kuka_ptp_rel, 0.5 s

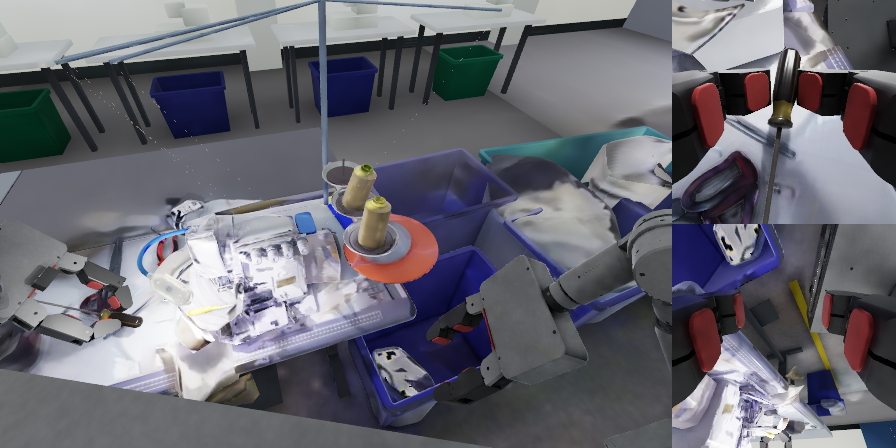R joints 136 -88 60 99 51 -119 -36, 432 -180 86, -2 37 -93, -100 -4 1, 106. L joints -128 -54 60 -54 -42 125 113, 433 548 91, 5 -63 -78, -100 -4 -4, 7. Torso joints 579. Base. Head 8 45. Camera 134 7 775, 70 9 -71, 14 -99 1

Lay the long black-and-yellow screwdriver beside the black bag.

R: GRIP(105.7)
L: PTP_REL {A1 18.69, A2 -1.07, A3 -26.84, A4 -23.65, A5 -5.44, A6 9.11, A7 -14.83}
L: GRIP(0.0)
